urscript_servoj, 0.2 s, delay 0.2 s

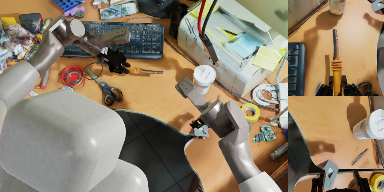R joints 35 48 -50 -110 6 64 37, 452 -163 85, 41 20 -89, 83 -49 27, 62. L joints -39 33 35 -68 0 22 -69, 536 153 69, 20 -64 -74, -96 -29 0, 19. Camera -113 -193 1168, 45 19 -87, 39 -92 0
servoj([0.6185, 0.8342, -0.8811, -1.9116, 0.1033, 1.1223, 0.6397]) # right
rq_move(31) # right
servoj([-0.6865, 0.5705, 0.6111, -1.1815, 0.0005, 0.3841, -1.1993]) # left
rq_move(186) # left

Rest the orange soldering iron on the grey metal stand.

servoj([-0.1019, 0.7113, -0.2955, -2.1340, 0.2959, 0.9792, 0.1690]) # right
rq_move(29) # right
rq_move(231) # left
